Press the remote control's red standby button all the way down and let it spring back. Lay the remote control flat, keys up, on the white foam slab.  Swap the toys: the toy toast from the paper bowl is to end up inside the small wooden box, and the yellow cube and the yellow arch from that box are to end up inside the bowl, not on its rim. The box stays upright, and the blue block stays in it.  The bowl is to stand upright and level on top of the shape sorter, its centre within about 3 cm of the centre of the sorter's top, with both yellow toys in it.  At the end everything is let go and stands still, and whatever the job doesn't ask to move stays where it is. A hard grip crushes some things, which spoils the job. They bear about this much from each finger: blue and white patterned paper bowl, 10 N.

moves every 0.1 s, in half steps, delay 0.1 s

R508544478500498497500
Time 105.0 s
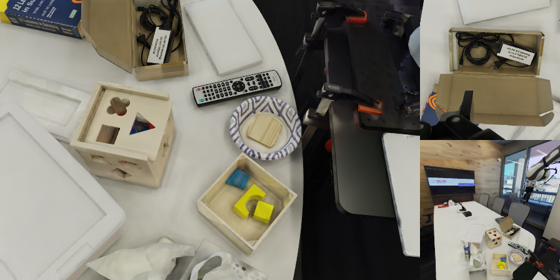C564 R493558408493600502516503401088e600454361

R514586457499498493500
R523638430500496490500
R528670413500496487500
R528680408501496486500
R529680409501496486500
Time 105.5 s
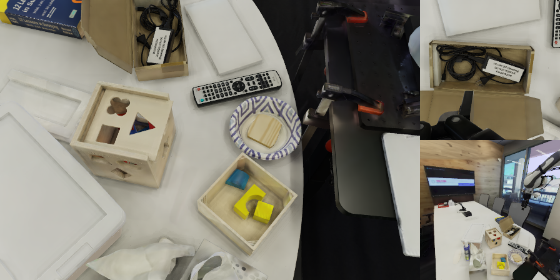C564 R496577398498600501519501402088e594454361

R528672413500496487500
R527668416500498487500
R526666417500498487500
R524668416500498487500
R524670416498498488500
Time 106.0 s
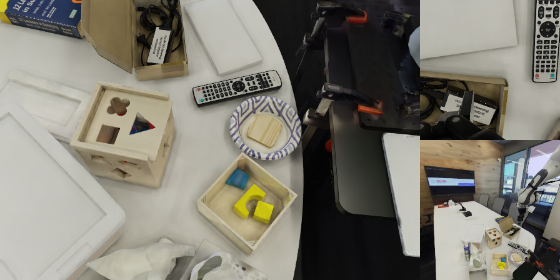C564 R502609382508600502523500403088e575460360

R524672416498500488500
R522670423498500488500
R517666429500500487500
R503646453501502492500
R491630474
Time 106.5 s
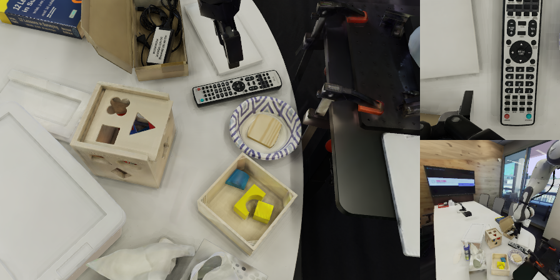C564 R509639367516599502526497403088e552473357

R487588493
R484550503
R484520503
R486504501
R490498500
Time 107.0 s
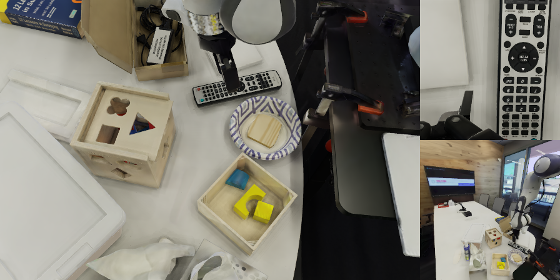C564 R508653365518598502526498404088e540485356

R494498499
hold
hold
hold
hold
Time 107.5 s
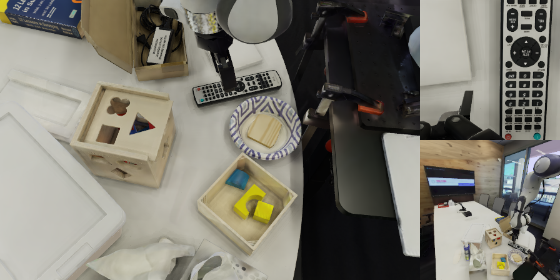C564 R507653366517599502525498403088e540485356

hold
hold
hold
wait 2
R509538498498500501473
R517576496497500500473
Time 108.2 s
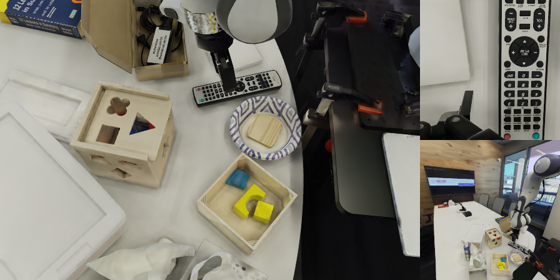C564 R507653365517599502524497403087e540486356

R520592499498500501476
R517594502500498500487
R508574504
R500550503
R494524502
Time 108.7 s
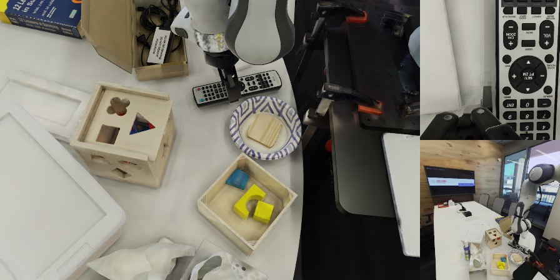C564 R511665365518598501523497403061e534495358

R493508503
R493500503500498503469
R497500503498498501469
R500500503500498500472
R500500503500498500480
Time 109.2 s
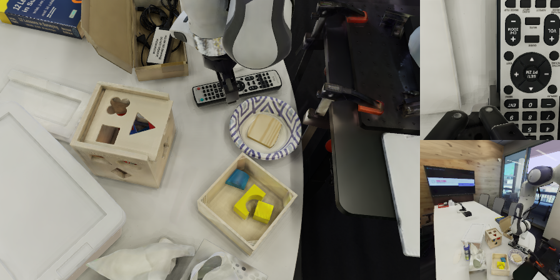C564 R510667365517599501523497403051e533497358

R500500503500498500480
R500500503500498500480
R499470506500494500490
R498442507500492500490
R497418515500474500490
R506400523500456497490
R513416557502424496490
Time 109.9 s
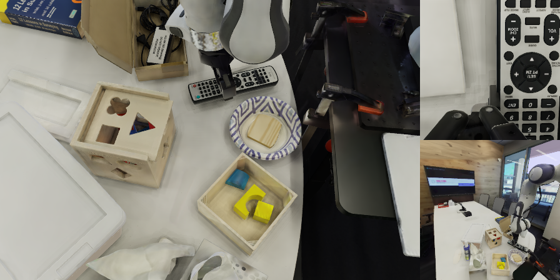C564 R507663365515599501529496404051e535494358

R515440585505402496490
R517464607505386496490
R516482618505378496490
R509488616502376499490
R504490613500378500490
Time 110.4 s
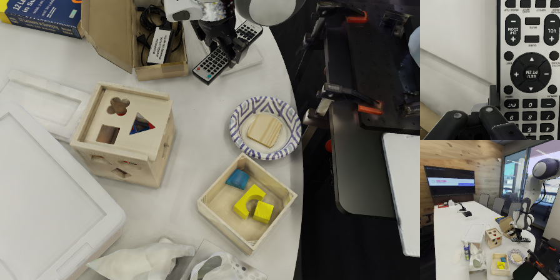C564 R507655382513599511580497440051e539487362

R501494610500378500490
R499496607500378500490
R497502601500384500490
R492510594500390500490
R491532569500420500490
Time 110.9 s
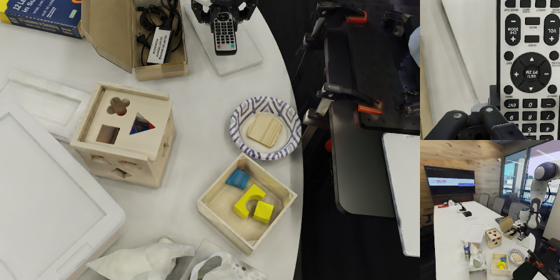C564 R507653403502599517599497511051e540489371

R491554543500444500490
R493568513500472500490
R492574493500488500490
R492556491500494500490
R491534495
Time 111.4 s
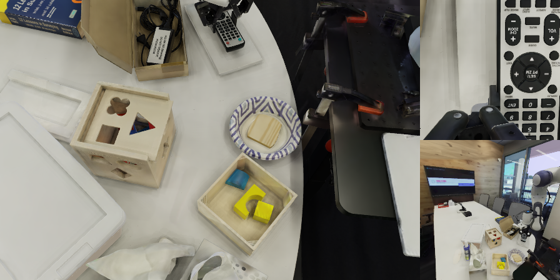C564 R507661409498599515593496536051e537497377

R492516499
R490504500
R493500498
R496500498
hold
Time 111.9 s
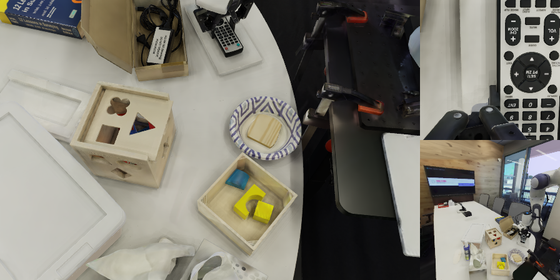C564 R506664409498599515593496536051e535501377

hold
hold
hold
hold
hold
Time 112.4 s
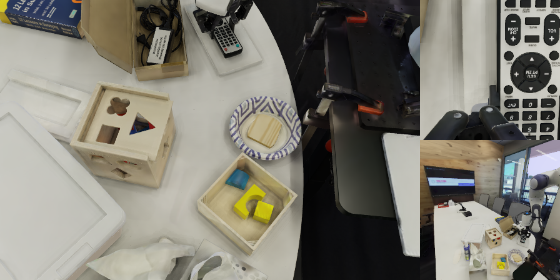C564 R506665409497599516593497536051e534501376

hold
hold
hold
hold
R498498501500500500518
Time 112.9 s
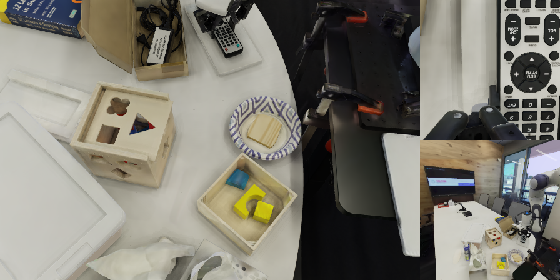C564 R506665409497599516593497537051e534501376

R498498501500500500518
R500498500500500500518
R500498500500500500509
R502460499
R502422496
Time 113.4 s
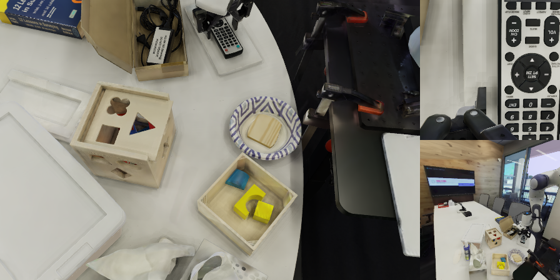C564 R506665409497599516593497537069e535500377

R506400482492502496500
R518390468484502493500
R528418436467500488460
R531442446471498490460
R538470426461498487460
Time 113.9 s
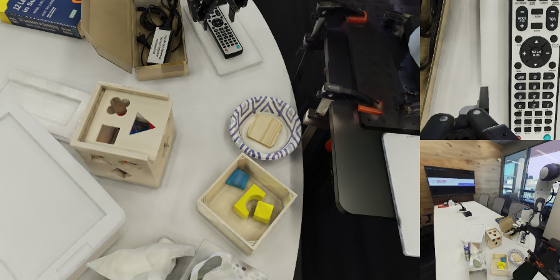C564 R504653404498600508593499536060e546489386

R538496410456498484460
R534512390446498482460
R525526413459498487467
R516540443472498491477
R508544468486496496488
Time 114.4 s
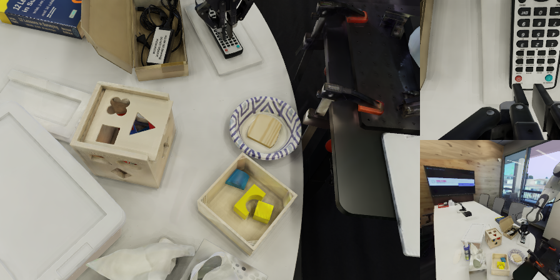C564 R509652392505599485594500535008e559489402

R501538479492496496500
R496526485
R495516491
R497510493
R499506493
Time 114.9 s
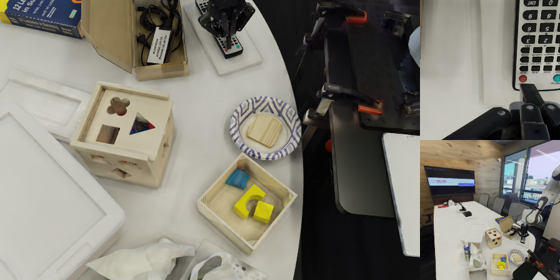C564 R509657390506598482594501535000e559493406

R501506492
R501506492
R502504493
R502502496
hold
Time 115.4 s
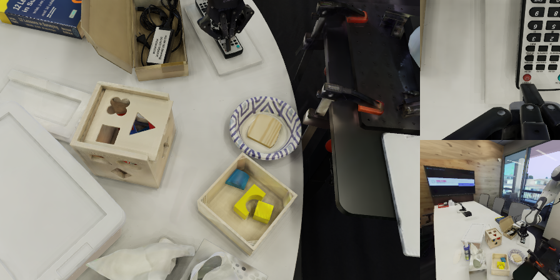C564 R509657389507598481593501537000e558494405

hold
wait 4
R503506500500498500500
R503514500500496500500
R500516500
R500518500
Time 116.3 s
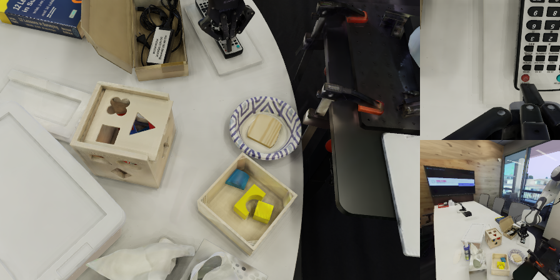C564 R510658389508598481593500537000e557494405

R497516500
R497516500
R496516498
R496516498
R496514498
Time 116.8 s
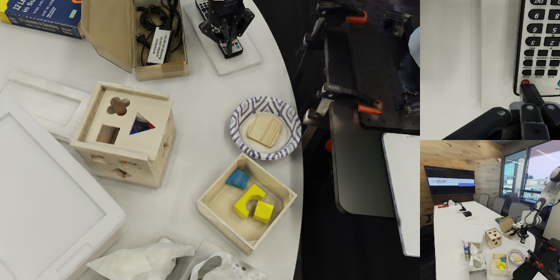C564 R510660389508598481593500538000e556496405

R496514498
R496514498
R496514498
R497514500
R497514500
R497514500
R497514500
R497514500
R497514500
R497514500
R497514500
R497514500
R497514500
R497514500
R497492500
R500470500
R502438499500502500500
R502408496500506497500
R511392486496522485500
R521390475494536474500
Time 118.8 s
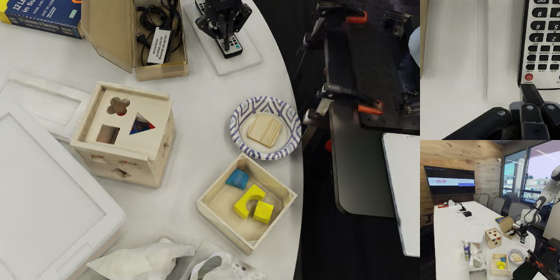C564 R508655389509598480593499536000e558493405

R533424455489564452500
R538458439487588433500
R533484429484600423540
R520500430483602421540
R511510432483602421539
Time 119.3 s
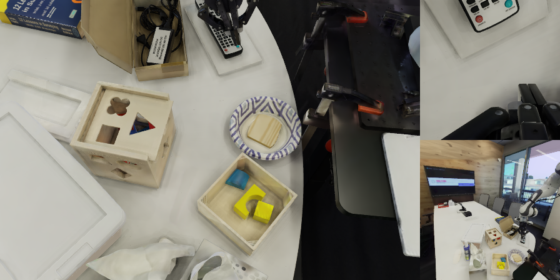C564 R515643380530588463594466494008e560488402

R510516436483602421529
R511520440484602420519
R512520442484600420509
R513530446485588427500
R514538450487578436500
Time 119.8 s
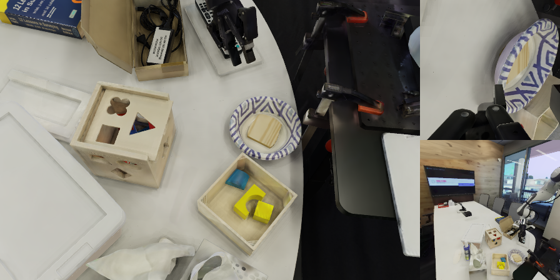C564 R518645366533564431548426454043e556499407

R515560462492550458500
R517578471495528475500
R511568486500512487500
R502552496503504495500
R497530503505502496500
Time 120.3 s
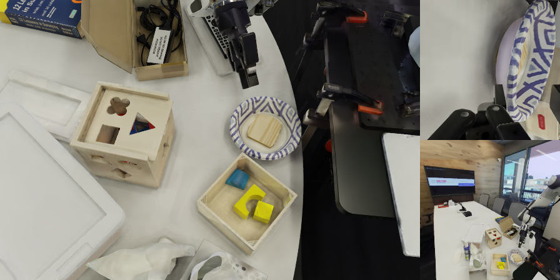C564 R521654358527553419519415451043e554510412

R495518509506500498500
R499512511507500497500
R500510510507500497500
R503510507507500497500
R503510507507500497500
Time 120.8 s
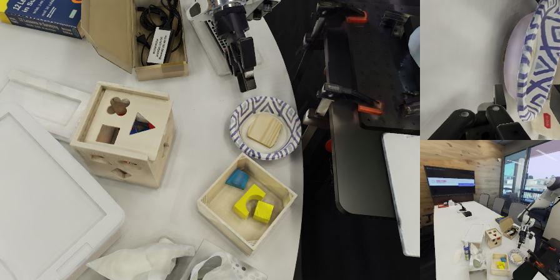C564 R520656358526553419519415451043e554513412

R503508507506500498500
R505506506
R507504505
R507504502
R506502501
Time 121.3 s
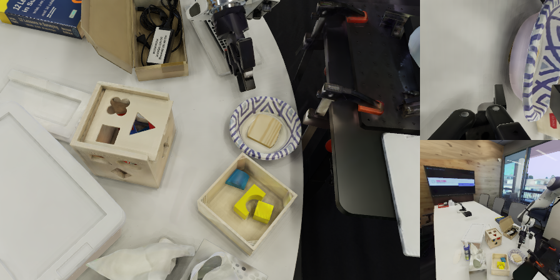C564 R520657359526554420518416449043e554513412

R504500499
R503500497
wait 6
R502506496
R504514492
R506516485
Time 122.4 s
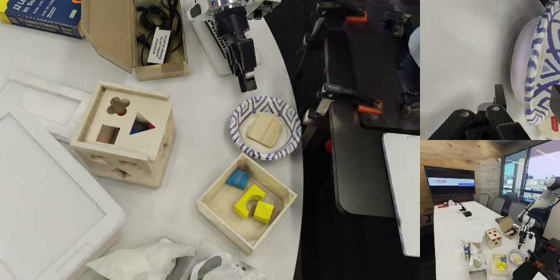C564 R521657359527555421518416448043e553513412

R508516481
R508514475
R509510470
R506510472500500500491
R504510473498500501491
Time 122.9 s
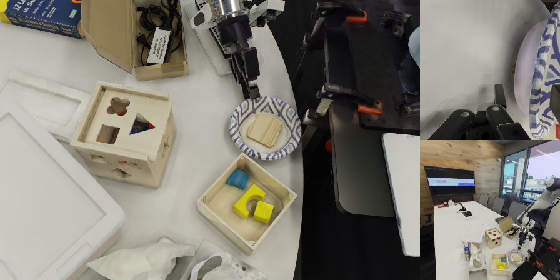C564 R523660355527555421518416448041e553515412

R501512479498500501484
R498514481498502501491
R497512484498502501493
R496508485
R494504489
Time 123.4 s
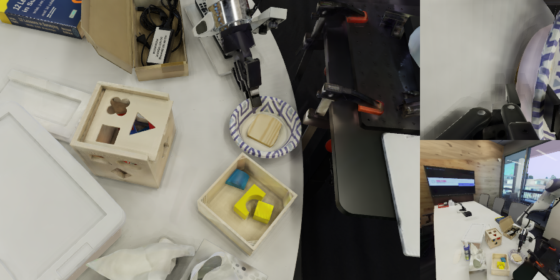C564 R524663352528555421518417448024e552516412

R494502492
R492500493
R493498495
R493498495
R493498495
R493498495
R495500497
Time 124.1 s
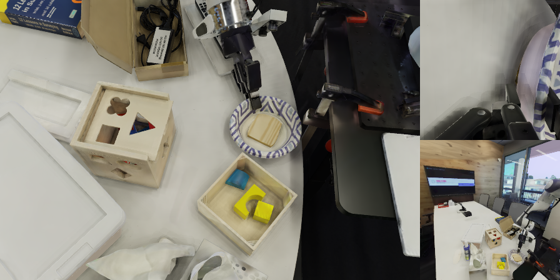C564 R524663352528555421518417448024e551517412

R496500498
hold
hold
hold
R502502499498500501492
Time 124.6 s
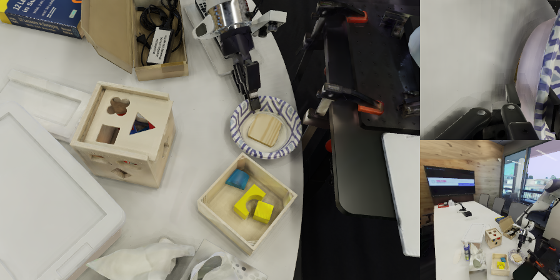C564 R524663351527555421518416448024e551517412

R502502496500500500492
R502502496500500500493
R503502495
R503502497
hold
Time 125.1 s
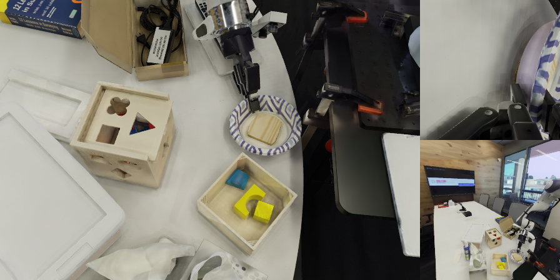C564 R524663351527555421518416448015e551517412

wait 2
R498482501
R494466505
R482450512
R474436521
R470424530
R470418532
R480434526498500494500
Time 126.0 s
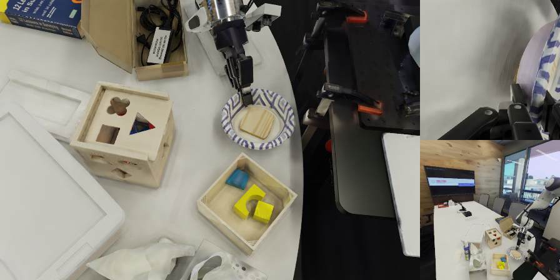C564 R519658352525556421520417448015e551514411

R491452518498500494500
R500468510498500494500
R504476505497502493500
R505478503497502493500
R505480503497502493500
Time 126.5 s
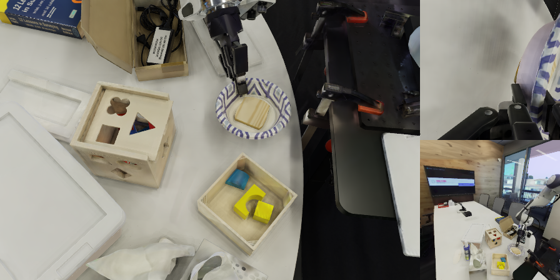C564 R517653355526556421521417448015e552509410

R502482506
R499486506
R498492504
R500496503
hold
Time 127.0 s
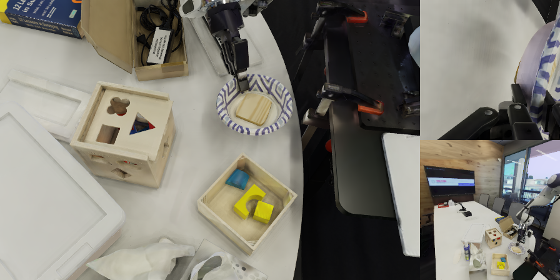C564 R517651355526554420518416449015e553508410

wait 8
R501470502
R501438504
R499404506
R500380510
R499376508
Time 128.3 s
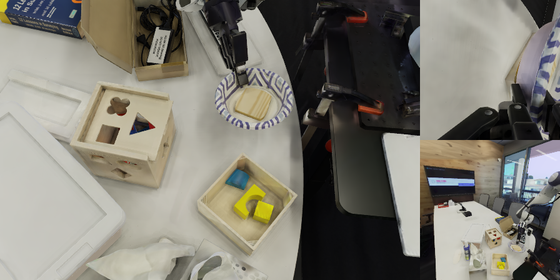C564 R516644355527553420518415450015e555504409

R497382505504506499500
R483398495504512499500
R473414489506516501500
R455432480504522502500
R441444475504528502500
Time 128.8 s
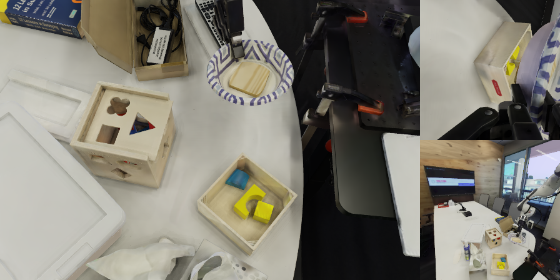C564 R512626356525555420517417447015e560489404

R422462471506534501500
R408478469508538501500
R397488468508542501500
R393496466511542501500
R390498466511542501500
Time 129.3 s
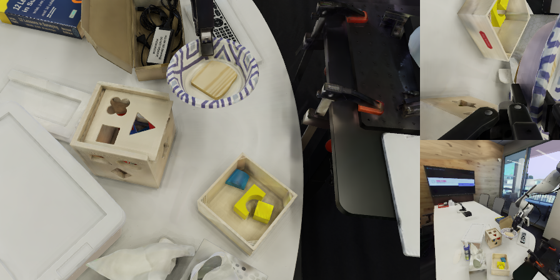C564 R496619351509557418506418444015e561485400

R387498465510542500500
R385498467510542500500
R382498469510544500500
R385500472510542500500
R386502474507540499500
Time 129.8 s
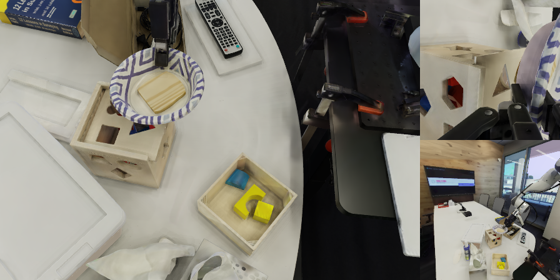C564 R477617344489561422491421439015e558485397

R404512480506534501500
R422520486504528499500
R453528497503518500500
R477532506500512500500
R485526510500508500500
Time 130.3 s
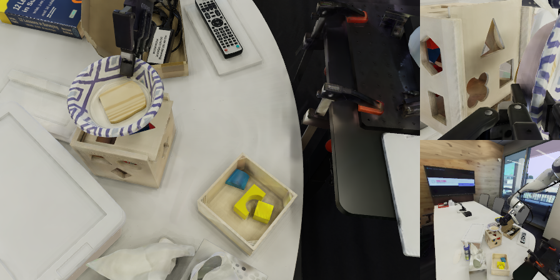C564 R464617339478564426483423439015e554487394

R486520511500508500500
R484516513501506502500
R486512511501506502500
R487512513501506502500
R489512512501506502500
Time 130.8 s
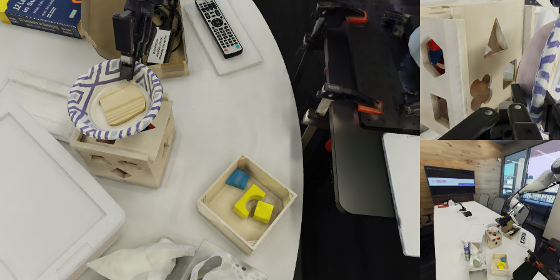C564 R464619339478563426482423439015e553488395

R490512510
R492508506
R494506502
hold
hold
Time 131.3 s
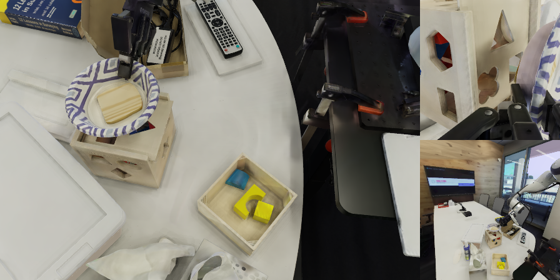C564 R463620341476563426480423440015e552489395

hold
hold
hold
hold
hold
hold
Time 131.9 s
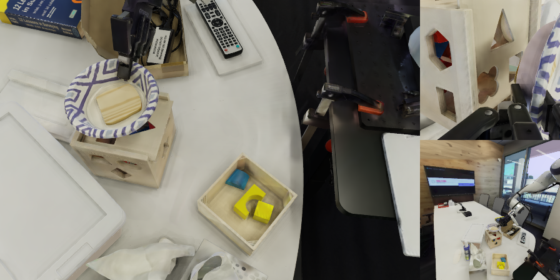C564 R462621340476563427481423440015e552490395

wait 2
R500512500504500499500
R500526500509500498500
R499534498510500497500
R498540494510500497500
R496536495507500497500
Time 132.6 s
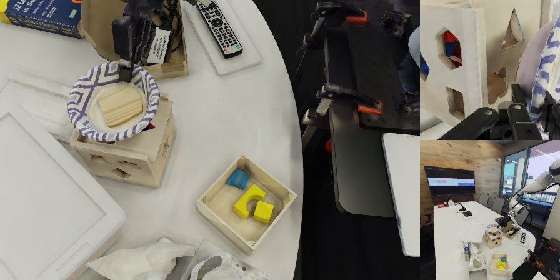C564 R463624341476567429480425436015e551490394

R497530497
R497526500
R497524500
R497518500
R497514500
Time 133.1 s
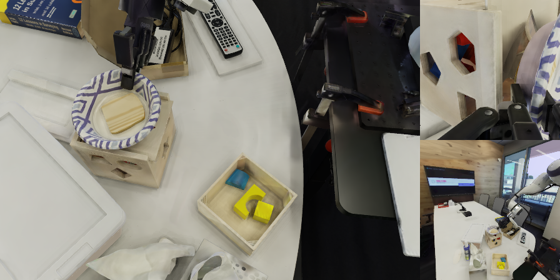C564 R462628340476569431479427434015e548492393

R497508500
R499506498
R499506498
R500506497
R500506497
R502504499
R500504500
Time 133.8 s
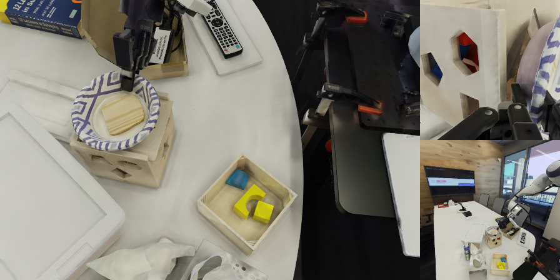C564 R462629340476568431479427435015e548493393

hold
hold
hold
hold
hold
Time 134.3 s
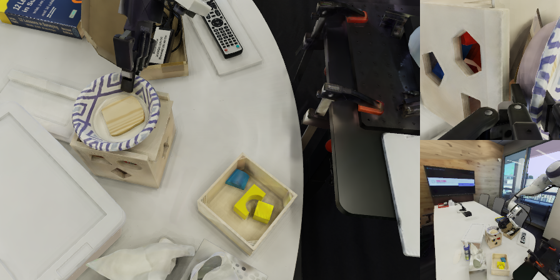C564 R462630340477569431480427434015e547494394

R500494497499500498511
R499490496499500498511
R500488497499500498509
R505494503
R505490503499502498511
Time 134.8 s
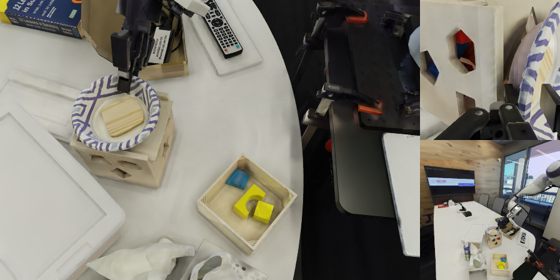C564 R461629340477568431480427435027e547494393

R504486502499502498511
R509486511499502498509
R515492524
R520488538
R523486548
